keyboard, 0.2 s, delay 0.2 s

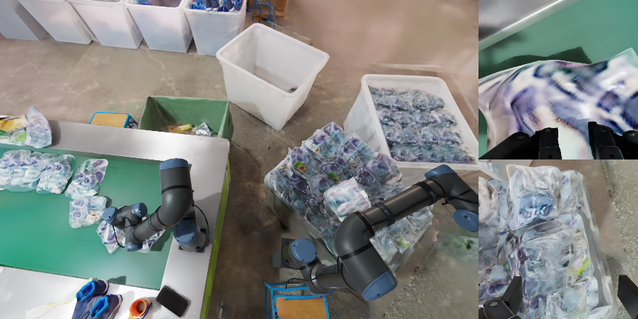R 915 938 249, 23 97 12, 46 0 -89, 88. L -542 1359 219, 29 94 -20, -56 0 -83, 25. Camera 1428, 0 88 48, 100 0 0

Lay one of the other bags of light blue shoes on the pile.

L> r12 w1 x25
